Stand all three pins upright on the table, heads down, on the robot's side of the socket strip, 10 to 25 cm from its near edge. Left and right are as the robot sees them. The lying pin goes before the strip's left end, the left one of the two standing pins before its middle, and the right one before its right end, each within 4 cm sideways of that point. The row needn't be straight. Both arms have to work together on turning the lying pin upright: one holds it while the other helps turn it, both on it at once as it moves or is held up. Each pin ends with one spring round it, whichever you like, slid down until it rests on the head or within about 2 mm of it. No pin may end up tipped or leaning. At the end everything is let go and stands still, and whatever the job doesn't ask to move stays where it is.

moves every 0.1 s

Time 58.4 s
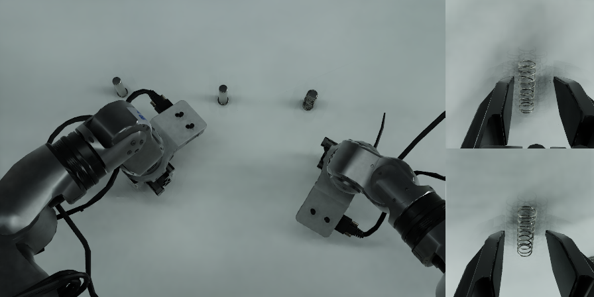C578 R546740291509598515414500551034e568678250 L481740291504600501567498426033e451680270

R498512499505499497500 L496513503497499507500
R498508498502499498492 L495508503499499505493
R497505497500499499492 L496504502500500503493
R497503497499499500495 L497503501500500502495
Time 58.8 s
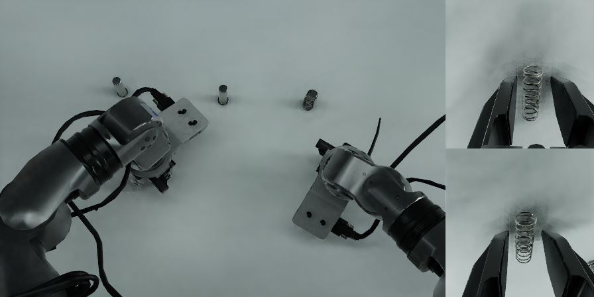C578 R546742292511598519414500551027e567680250 L480742292500600499568499427028e455680271

R498503497 L498503500
R498503497 L498503499
R498503497 L498503499
R499502497499499500482 L499502499501501501482
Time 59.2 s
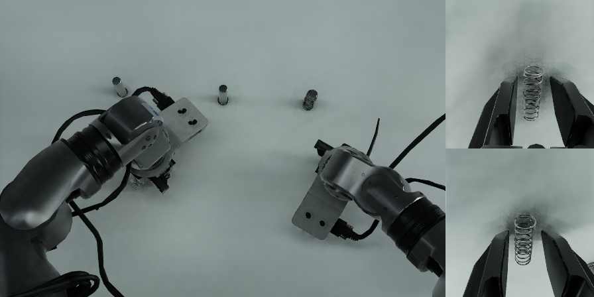C578 R546742292511598519414500551023e567680250 L480742293499600499568500427024e455680271

R499502498500500500482 L499502499500501501482
R499501498500500500490 L499502498500501501489
R499501498500500500495 L498503498500500501495
R499501498499500500495 L499502498500500501495
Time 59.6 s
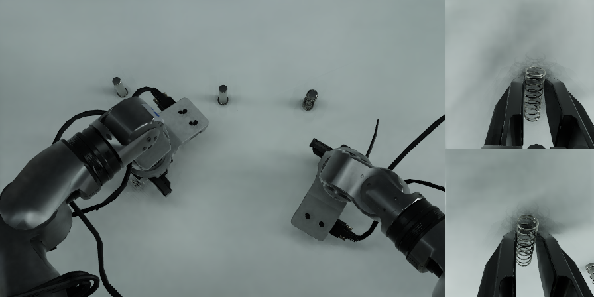C578 R545742292511598519414500551015e567680250 L480742293499600500568500426015e455680271

R500501498499500500495 L499502498499500500495
R500496499499500500504 L498498499499500500504
R500492500 L499493498
R496486502496506503500 L497485505504498496500
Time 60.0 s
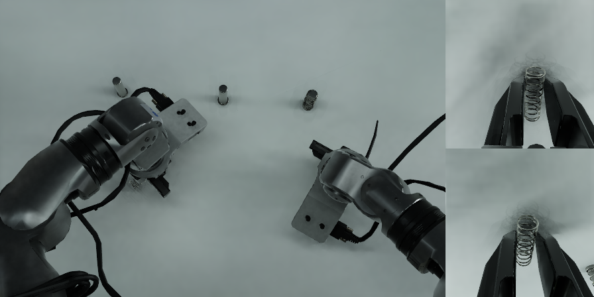C578 R545742291511598517414501551015e567680250 L479742292499600499568500427015e454680270

R492480506493512506500 L499477512510496490500e474488495
R484480512490517509500 L500475521514495485500e469488492
R481482514489519510500 L503477523515495483500
R478484516489520510500 L504476527516496483500
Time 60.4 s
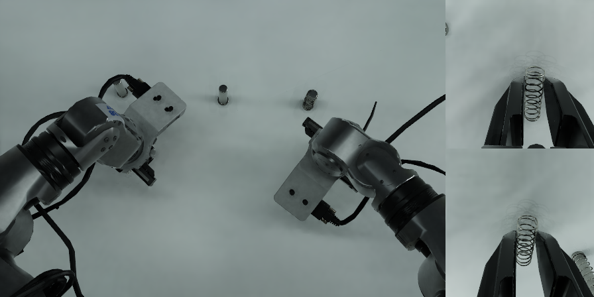C578 R539736294505600505423501564015e563679255 L477735298512598514574500432015e445677268

R480483516490521510500 L501474531517495485500
R478483517491521511500 L501472533517495485500
R479482518492521511500 L501471534518495485500
R478482519493521511500e479488517 L499470534518495486500
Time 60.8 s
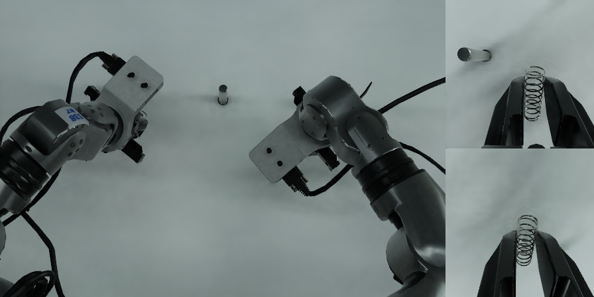C578 R531732299493600494439500580015e555678261 L476728308526591532578500437015e438675264

R479481519494522511500e480486515 L499469535519495486500
R480483517494522510500 L499469535519495486500
R478485516494522511500 L498468535519494486500
R479484517496522511500 L496470533520494487500
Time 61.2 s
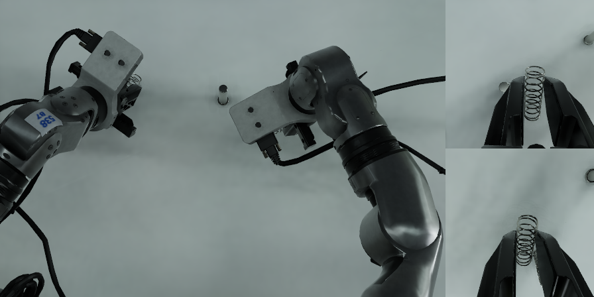C578 R524727304480597490460501592015e548675265 L475720318537578551582499443015e435675261

R480482518497522511500 L493473532520494487500
R480482518498522511500 L492483527520494488500
R479481518498522511500 L492491522519495489500
R480482518499522511500 L493497515515496492500
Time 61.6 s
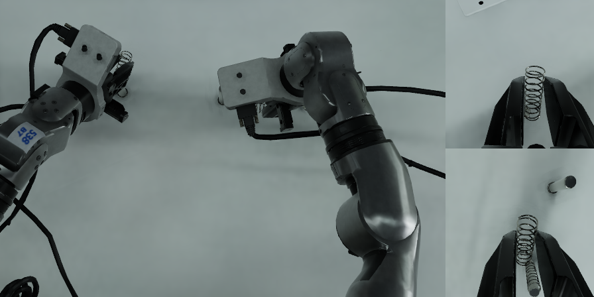C578 R517723309466594494484501599015e542674267 L472719325542563566585498448015e433679258

R480483518500522510500 L495497511512497494500e498516492
R481484517501522510500 L498495508508498497500e500511495
R481484517501522510500 L500492506506499498500
R481483516502522510500 L499489506505499500500
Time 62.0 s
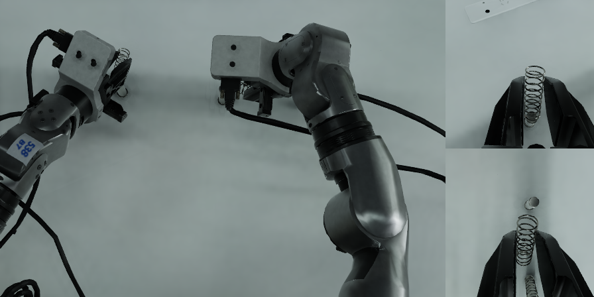C578 R511719314456590504511501599015e540673268 L472720326542557571586499449015e432682256

R480484515502521510500 L499491504503499500500
R481485514503521510500 L500493503
R482488514503521509500 L500493503
R482489512504521509500 L500494503
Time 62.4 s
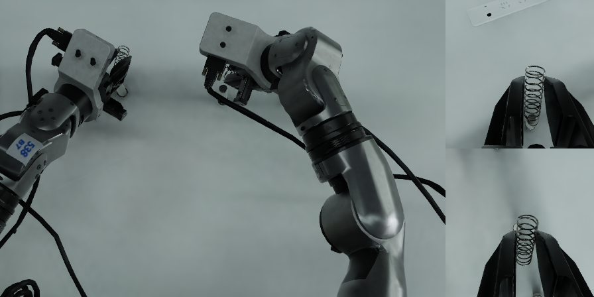C578 R505717319450585518535501593015e539674268 L472719327542556572586499450015e432682256

R483489511504521509500 L500496502
R485491510505521509500 L499498501
R485492509505519508500
R489492507505513505500e500505498
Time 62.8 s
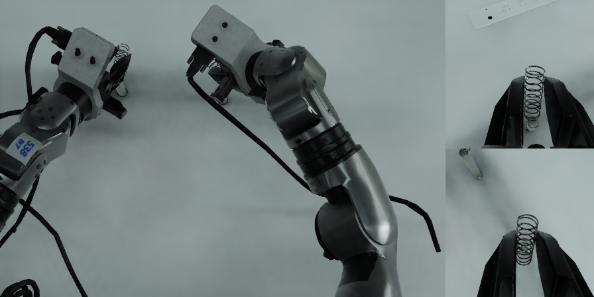C578 R501717322449579534557501582015e539679266 L472718327542555572586499450015e432682256

R492493506505511505500
R494497504504510504500
R492499503504511505500
R493495503504507504500
